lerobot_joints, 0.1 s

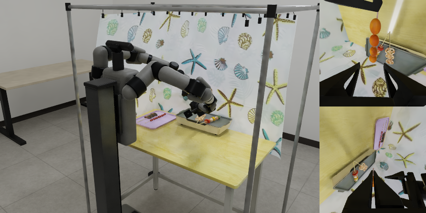R joints -30 80 -45 -112 -65 -34 13, 415 -194 210, 40 74 -54, -5 61 79, 2. L joints -84 5 -84 -64 -21 -19 -34, 520 -156 264, 31 -44 -84, -8 87 -49, 60. Camera -1026 -1118 858, 72 60 -34, 64 -77 0
{"right_j1.pos": -30.3, "right_j2.pos": 80.1, "right_j3.pos": -44.8, "right_j4.pos": -112.4, "right_j5.pos": -64.8, "right_j6.pos": -33.7, "right_j7.pos": 13.1, "right_grip.pos": 2, "left_j1.pos": -83.8, "left_j2.pos": 5.1, "left_j3.pos": -83.9, "left_j4.pos": -64.4, "left_j5.pos": -20.5, "left_j6.pos": -19.3, "left_j7.pos": -33.5, "left_grip.pos": 66}

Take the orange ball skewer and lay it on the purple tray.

{"right_j1.pos": -30.3, "right_j2.pos": 80.2, "right_j3.pos": -44.1, "right_j4.pos": -112.5, "right_j5.pos": -64.4, "right_j6.pos": -34.3, "right_j7.pos": 12.5, "right_grip.pos": 0, "left_j1.pos": -83.5, "left_j2.pos": 5.1, "left_j3.pos": -83.6, "left_j4.pos": -64.3, "left_j5.pos": -20.7, "left_j6.pos": -20.3, "left_j7.pos": -33.3, "left_grip.pos": 67}
